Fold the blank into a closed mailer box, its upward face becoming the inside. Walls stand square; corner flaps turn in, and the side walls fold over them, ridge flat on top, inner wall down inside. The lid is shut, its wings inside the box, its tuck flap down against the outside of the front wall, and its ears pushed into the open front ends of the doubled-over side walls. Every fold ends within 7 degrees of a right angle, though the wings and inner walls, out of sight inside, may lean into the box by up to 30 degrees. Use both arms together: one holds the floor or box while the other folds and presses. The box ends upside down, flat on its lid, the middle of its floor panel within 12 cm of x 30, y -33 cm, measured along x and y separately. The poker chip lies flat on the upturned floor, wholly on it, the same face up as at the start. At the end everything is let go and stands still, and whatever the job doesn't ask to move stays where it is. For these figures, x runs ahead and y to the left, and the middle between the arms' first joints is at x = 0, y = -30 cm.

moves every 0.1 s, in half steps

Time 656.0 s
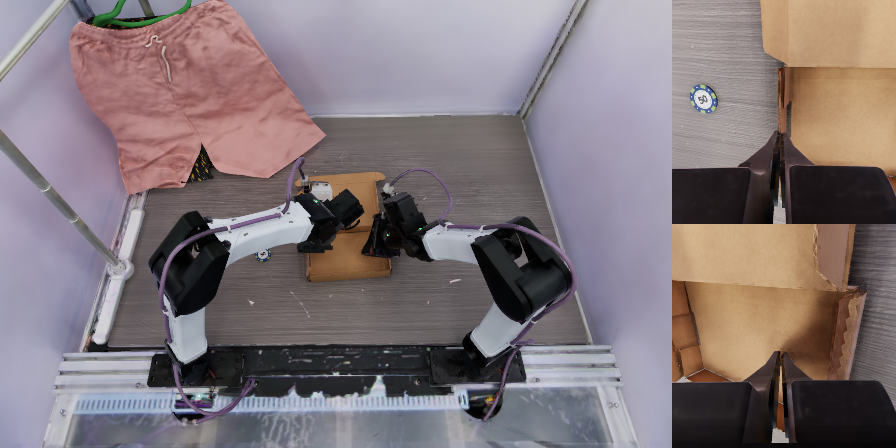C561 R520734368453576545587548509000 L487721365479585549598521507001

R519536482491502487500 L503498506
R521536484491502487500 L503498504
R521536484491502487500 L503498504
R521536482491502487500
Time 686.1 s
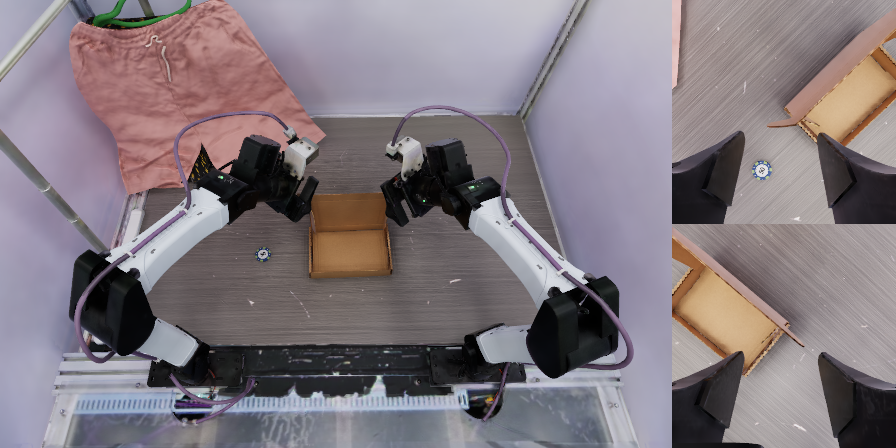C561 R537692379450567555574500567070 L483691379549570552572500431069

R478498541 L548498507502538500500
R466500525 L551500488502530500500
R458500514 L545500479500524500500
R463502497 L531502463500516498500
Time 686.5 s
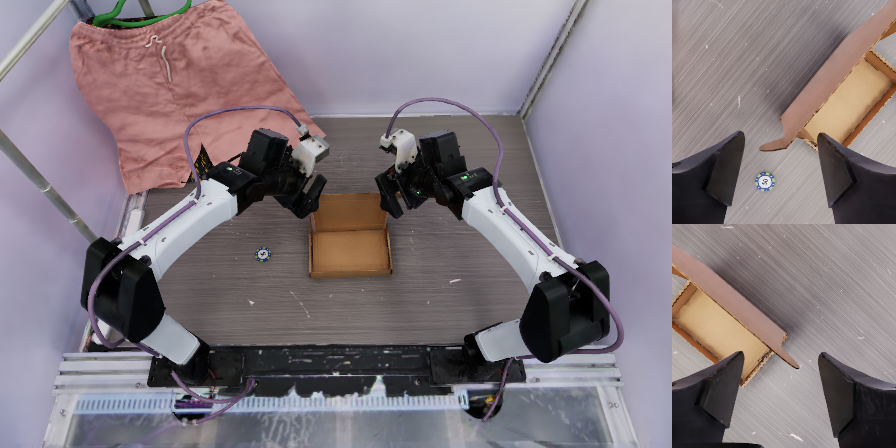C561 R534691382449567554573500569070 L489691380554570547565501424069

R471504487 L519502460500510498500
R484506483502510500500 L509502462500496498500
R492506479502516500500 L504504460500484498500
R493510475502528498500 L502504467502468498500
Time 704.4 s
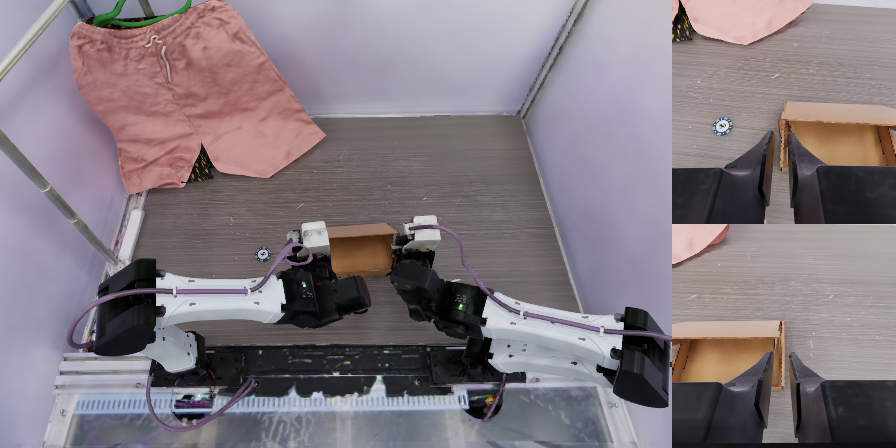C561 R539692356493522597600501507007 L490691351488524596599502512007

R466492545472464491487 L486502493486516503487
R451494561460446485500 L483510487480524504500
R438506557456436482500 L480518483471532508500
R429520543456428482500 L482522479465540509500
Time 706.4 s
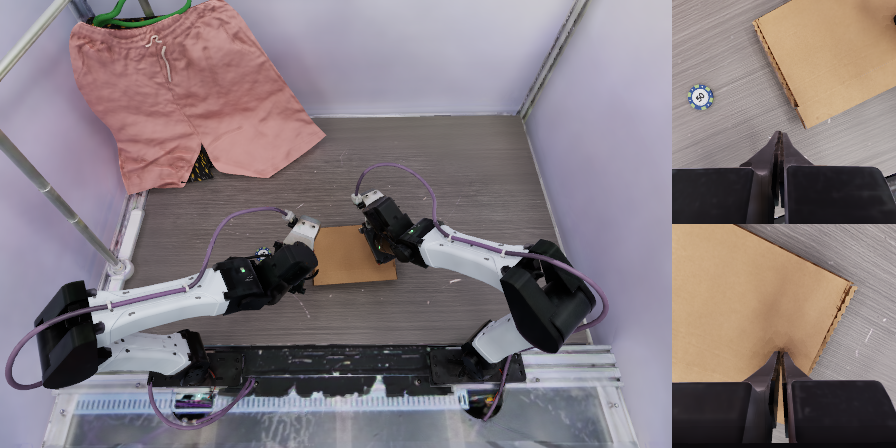C561 R528724363476582553588495548000 L485709344525569567592505461000

R487518486493494504500 L518532497491514498500
R487514488495494505500 L515528495493512497500
R487512488495496505500 L513524495493510497500
R487512488495496505500 L511524496494510499500
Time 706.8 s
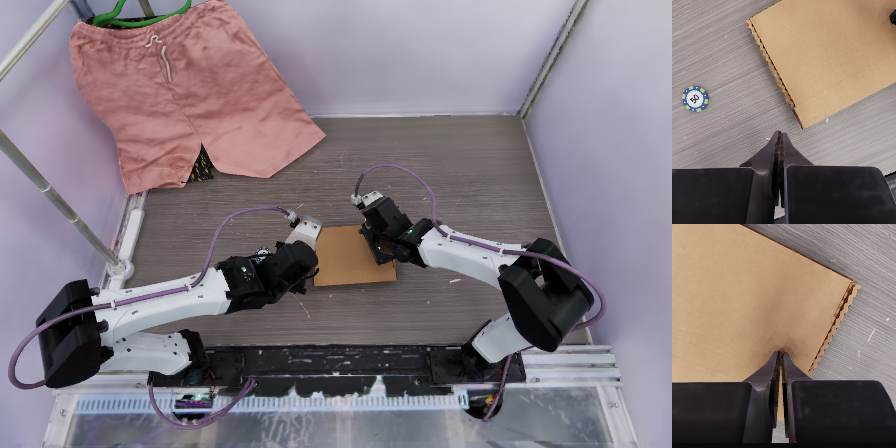C561 R528725363476582552588496548000 L485709344527570566591504459000

R487512488495496505500 L511524496496508499500
R488512490495494505500 L509522496496508499500
R490510492497494505500 L509520496496506499500
R493508493 L508510498498506498500
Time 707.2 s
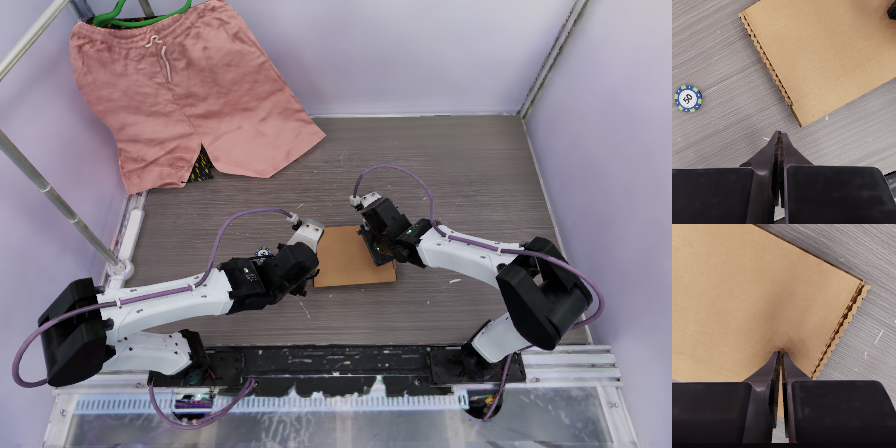C561 R526725362474582550587498549000 L486712343528572564590503457000

R497506494 L506502501
R501506496
R504506497
R504502499
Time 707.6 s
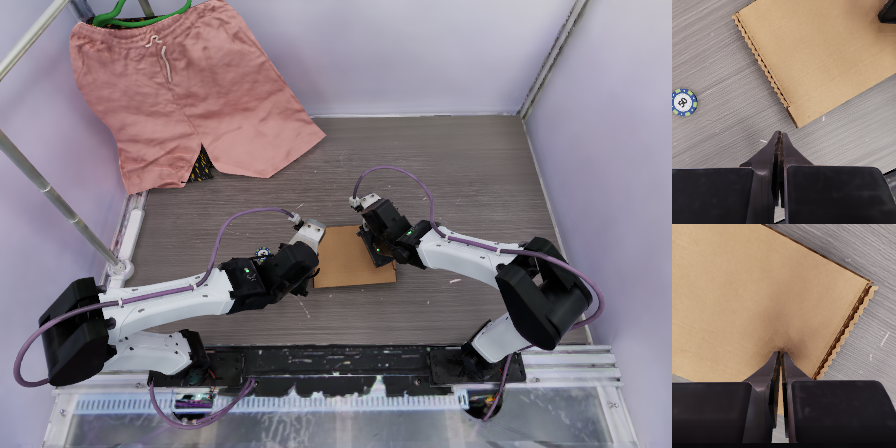C561 R526726362472582550587499550000 L487712343530571563589502455000

hold
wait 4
L513510502498496500500
L527518505
L551534508496494501500
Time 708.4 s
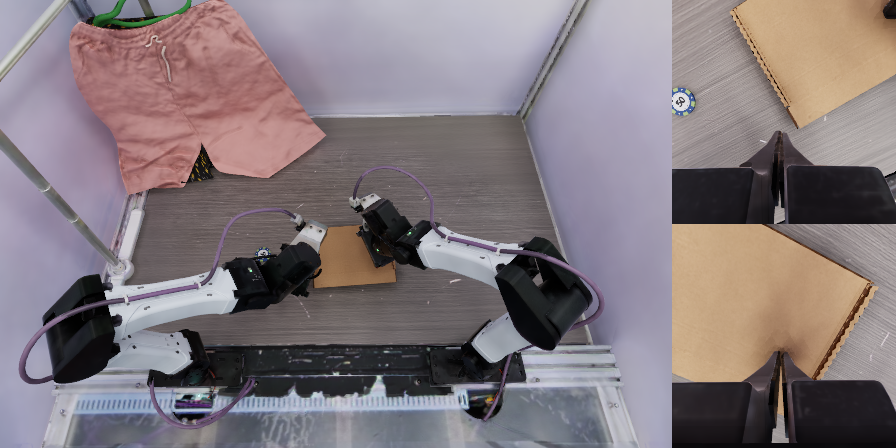C561 R526726362472582550587499550000 L487716343528573562589504455000

L566534515498492498500
L573516516501492494500
L575496520504492487500
L571488521507490484500
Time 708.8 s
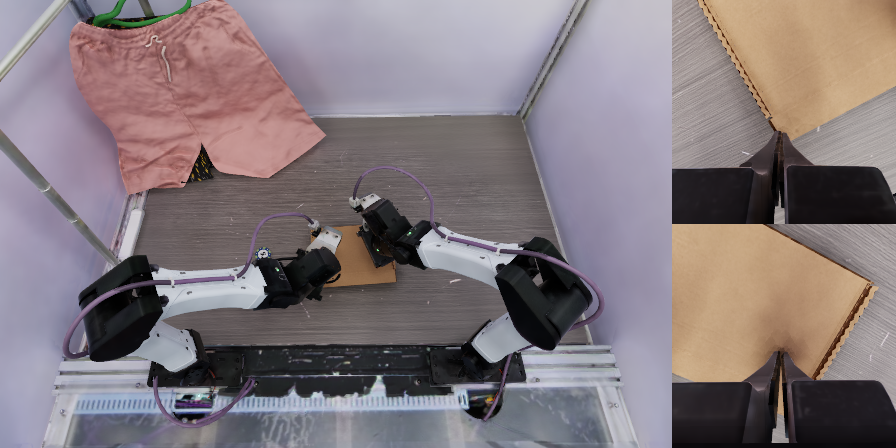C561 R526726362472582550586499550000 L493723344523577560590506457000

L561488519506492487500
L545496513506494489500
L535496511506494491500
L529496513506494489500
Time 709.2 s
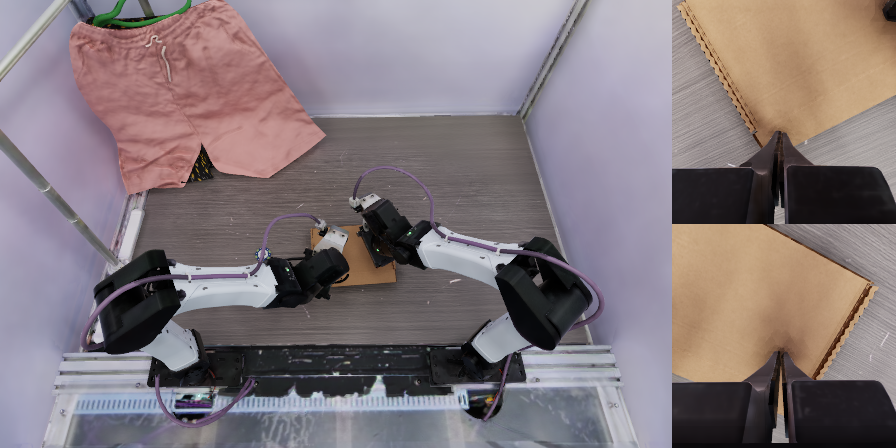C561 R526726362472582550586499550000 L497725345524576561591505458000

L524498509504494491500
L522502506505496493500
L517506505503496495500
L513508504503496495500
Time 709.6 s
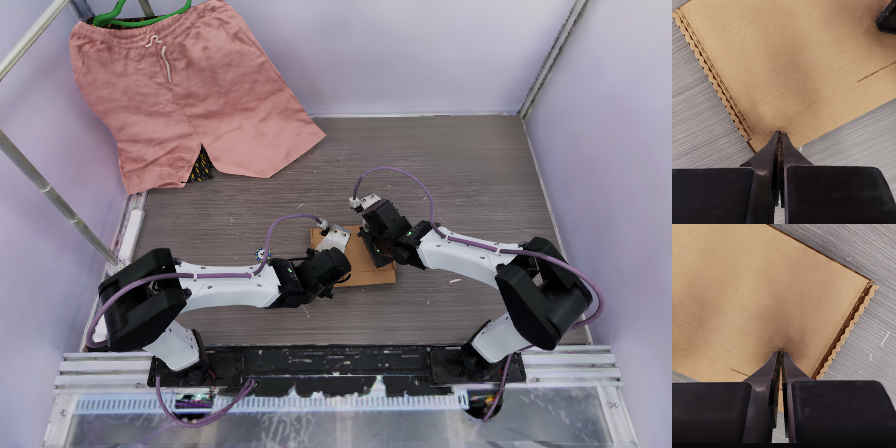C561 R526726362472582550586499550000 L499726346525575561591503458000

L511510502
L508512500
L506510499
L504510499
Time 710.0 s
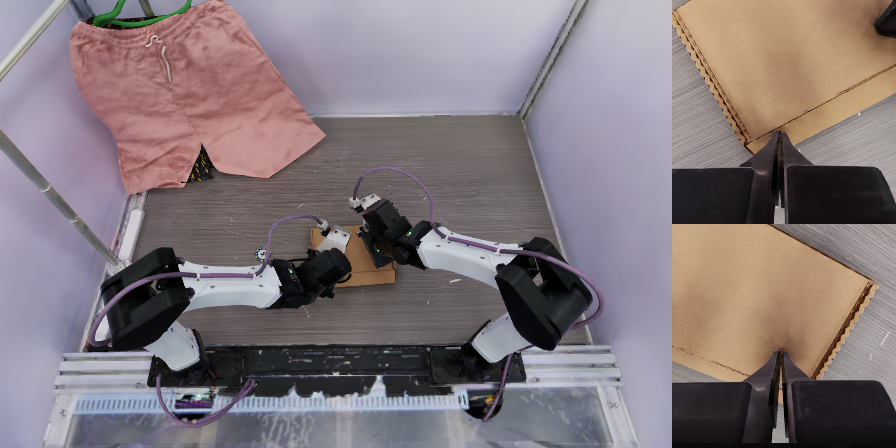C561 R526726362472582550586499550000 L499726346526574562591503458000

L504510499
L504510497
L504510497
L504510497
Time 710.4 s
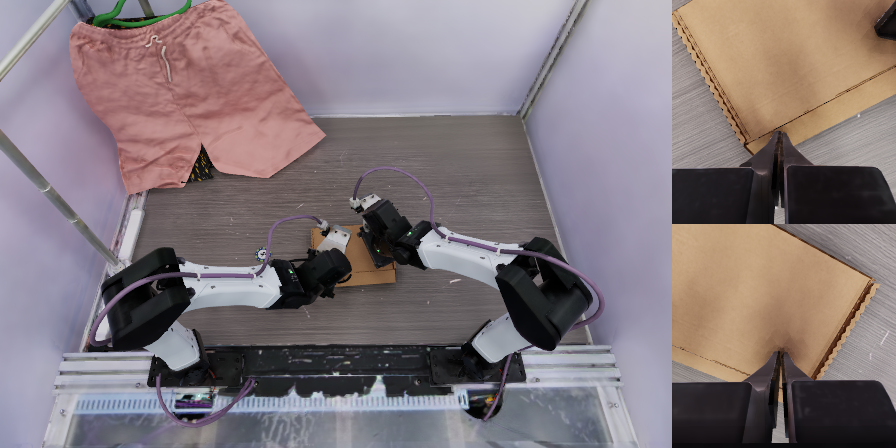C561 R526726362473582550586499550000 L499726347526573563591503459000

L504508497
L501508496
L501508496
L501508496
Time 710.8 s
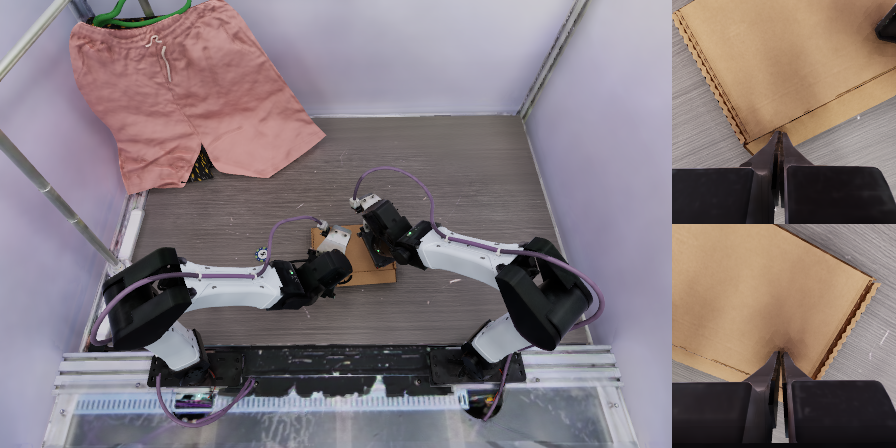C561 R526726362473582550587499550000 L499726347526573564592503460000

R498484500500502500540 L503498493
R498470500500502500540 L502488491
R494462513496508499540 L506486476494500503500
R487456529496514499540 L509484462493502504500
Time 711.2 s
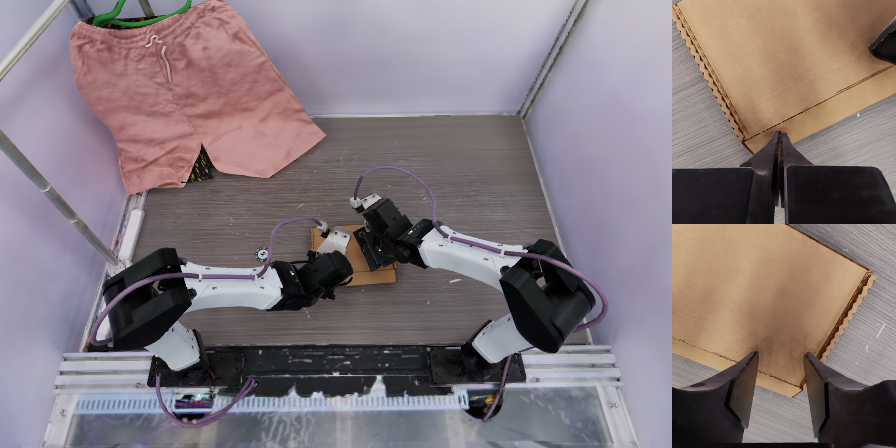C561 R527724361474583549587498550049 L499727345525574563592503460000

R478462563485530497540 L517484454491502504500
R475484582474546491529 L526480458490500502500
R480506604460556485508 L538482476488498502500
R485514611454558485500 L543490492487498505500
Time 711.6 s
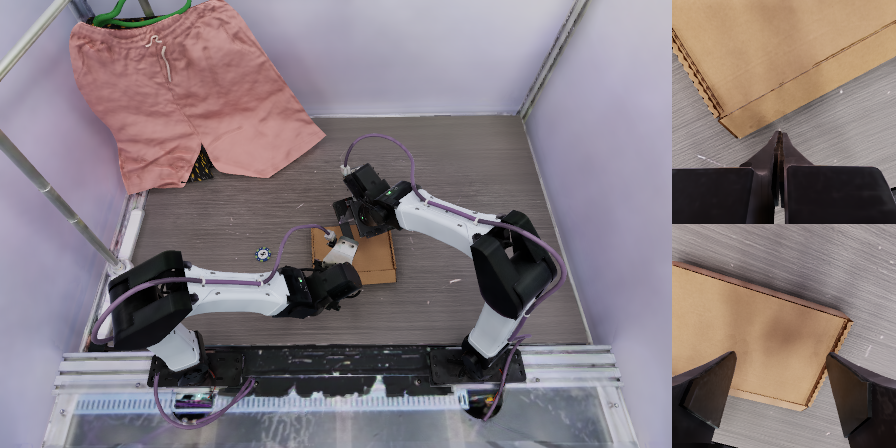C561 R520719376484588544594500534085 L503727339524578558591503458000

R492514593457552486500 L543500500485500507500
R498514574459544488500 L543502500481502508500
R505528534466532490500 L543502500481504506500
R506540509470524494500 L545500501481504506500
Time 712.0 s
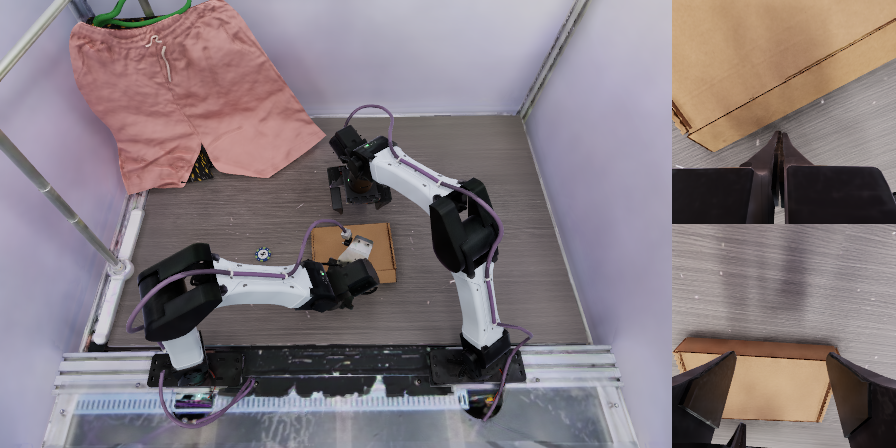C561 R518721391496594533599499515085 L509730339521583552590504457000

R508558488477516496500 L539496502484504503500
R504564487484510499500 L532494506486502503500
R498558492490508502500 L522488510490502500500
R498558492494506501500 L519486513494500499500
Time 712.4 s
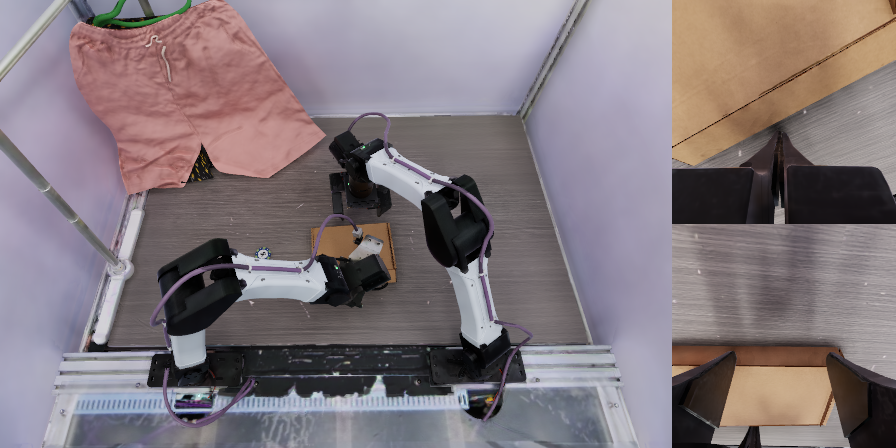C561 R519727389500596527599497512085 L513733339520586548590504456000

R498550488494506501500 L517484513
R495540485496504503500 L517484513
R494528489496504503500 L514482511
R495522493 L510482510
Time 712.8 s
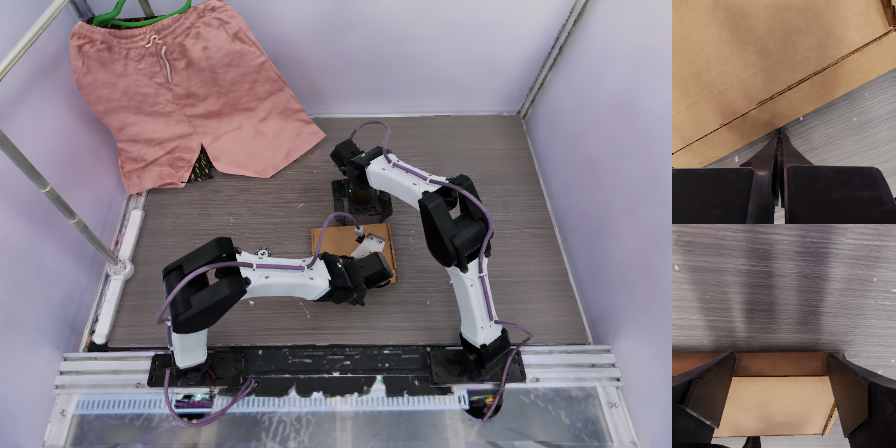C561 R520731387501597526599496511085 L514733340520586547590503457000

R492510500499504504500 L508482509
R492510500 L508482509
R494510499 L508482509
R494510499 L508482509
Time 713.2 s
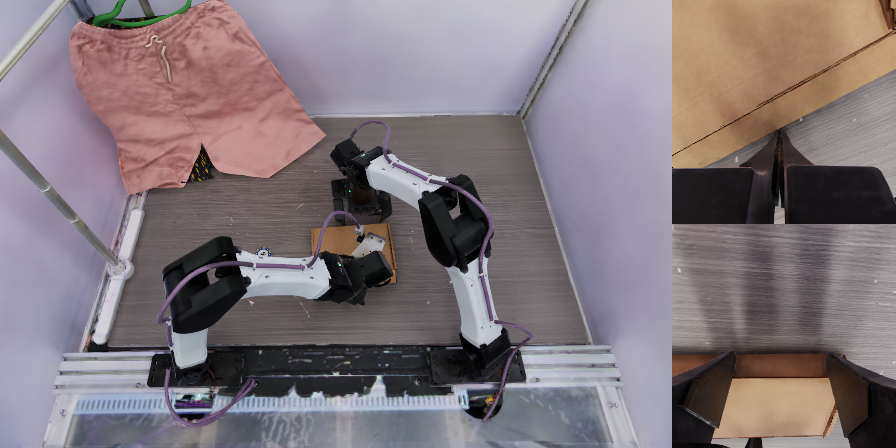C561 R520731388500597526599497510085 L515732341520586547590503457000

R495510497 L507484507
R495510497 L504488501
R497510496 L500496498
R500506498
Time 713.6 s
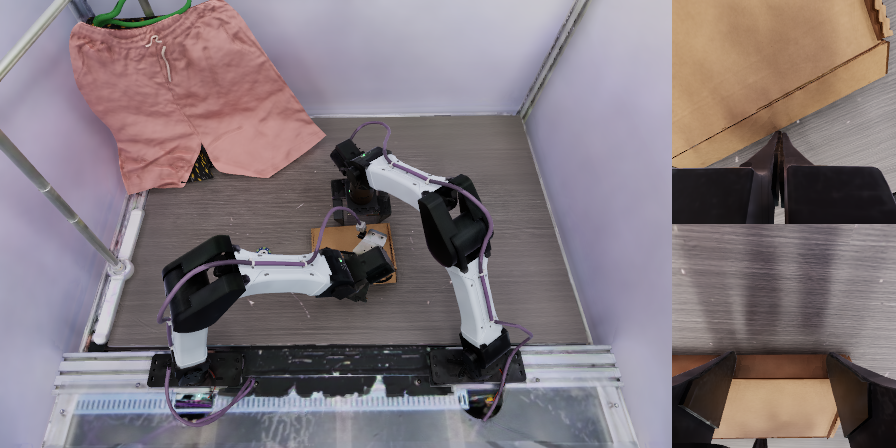C561 R519731388499597526600499509085 L515731341520586546590502457000

R500506498
R502506498
R502504500
hold
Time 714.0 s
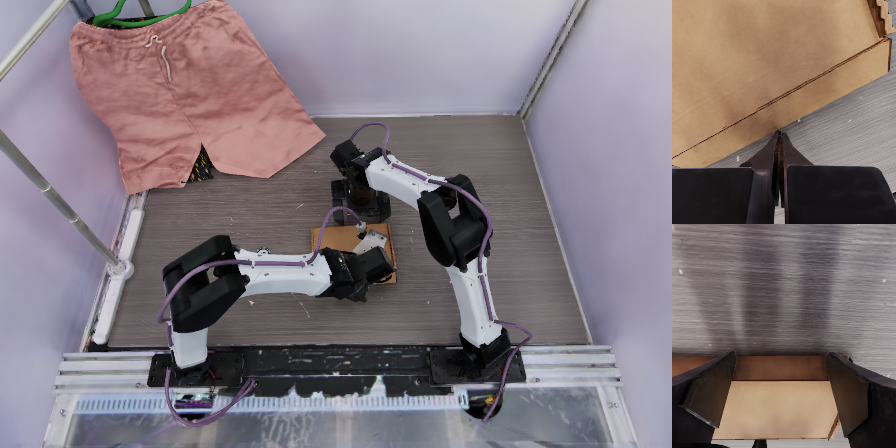C561 R519732387499597525600499509085 L515731341520586546590503456000

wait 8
R500500498 L504498507
R499500496 L505498515
R501500496 L506498519
R501500496 L507500523
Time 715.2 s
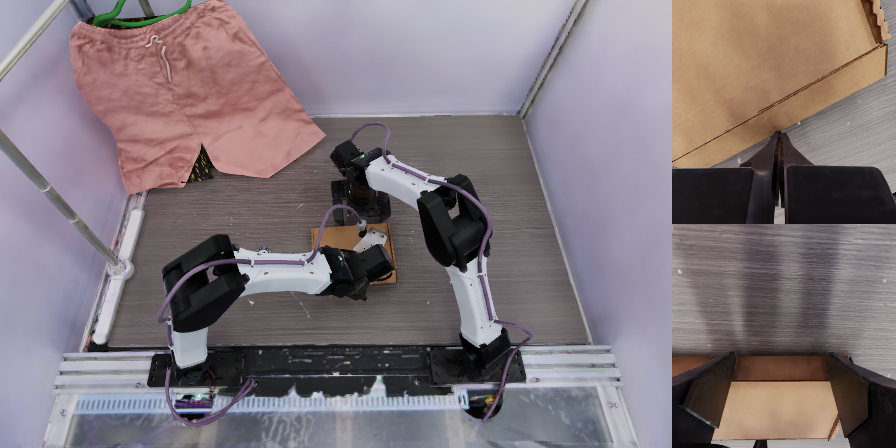C561 R519732387499597525600499509085 L516730342520586547590502456000

R501500496 L505506524
R501498496 L502510522
R501498496 L500512522
R503498493 L501514524
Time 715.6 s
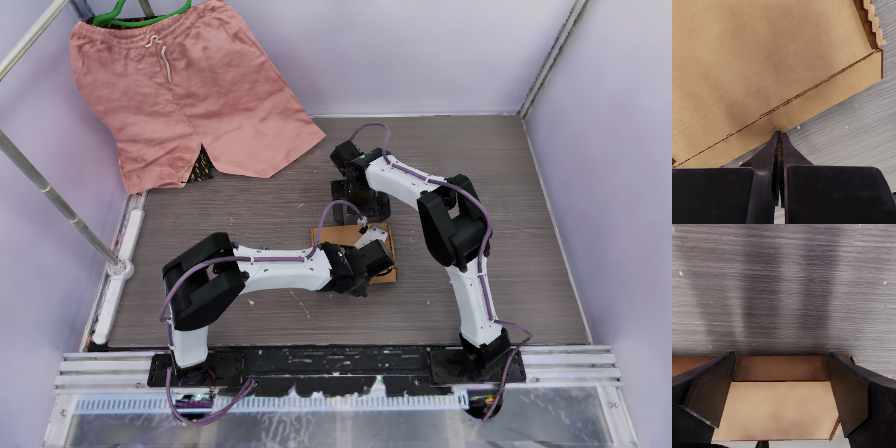C561 R519733388499597526600499509085 L516730344521587545589501455000

R503498493 L501514524
R503498493 L500514522
R501496496 L500514520
R501494494 L500514520
R501494494 L500514520
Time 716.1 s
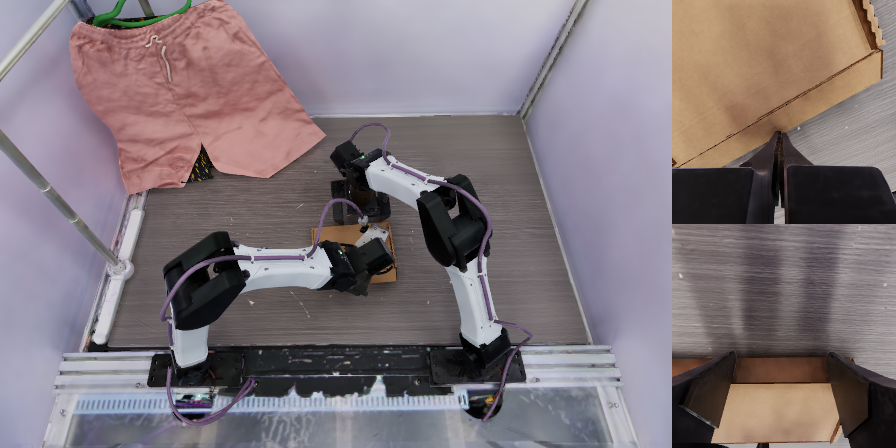C561 R519733388499596526600499509085 L516730344521587544589501455000

R501496494 L500514520
R501496496 L500514520
R501496496 L500514520
R501496496 L500514520
R499496496 L500512520
R501498496 L500512520
R499498496 L500512520
R499500496 L498512521
R499500496 L498512521
L498512521
L498512521
L498512521
L498512521
L498512521
L498512521
L498512521
L498512521
L498510513
L499506504
L499506494504496501500
L497506484504496501500
L497510482504496501500
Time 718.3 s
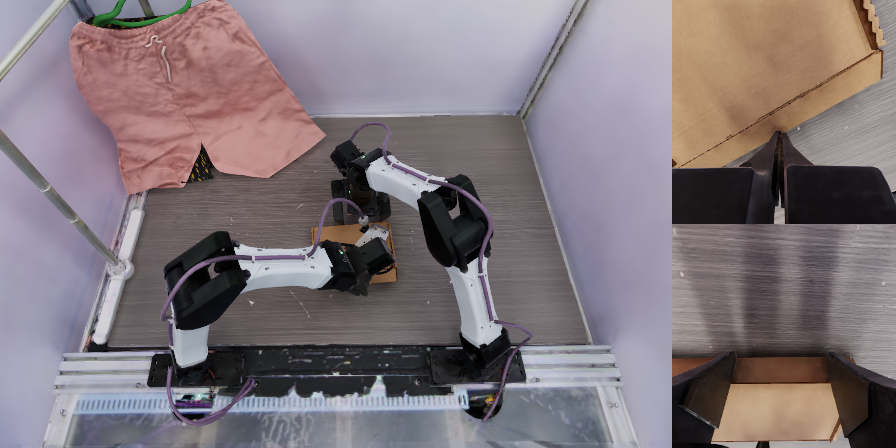C561 R519732388499596526600499509085 L517730344521587545589502454000

L493514485504494501500
L492516491
L492516502
R499500504 L489516508
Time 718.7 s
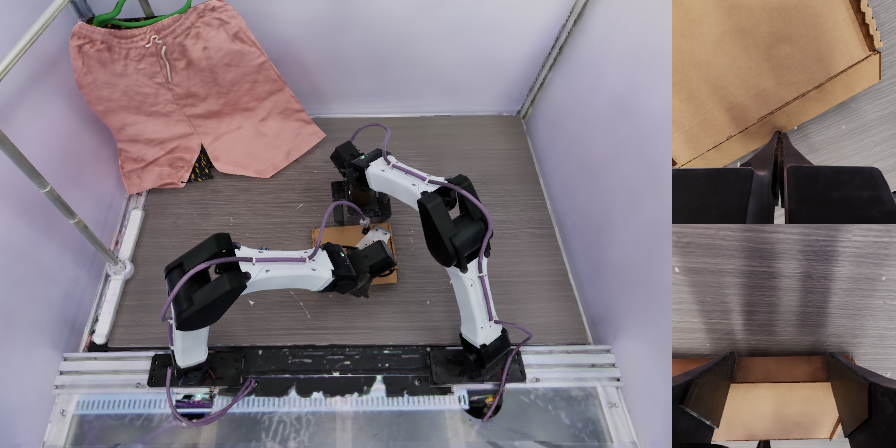C561 R519732387500597525600498509085 L517730343521586546589502454000

R499500504 L493516514
R499500504 L494516509
R499500504 L495516515
R499500504 L494516520
R499500504 L494516524
R499498504 L495516525
R499500504 L495516525
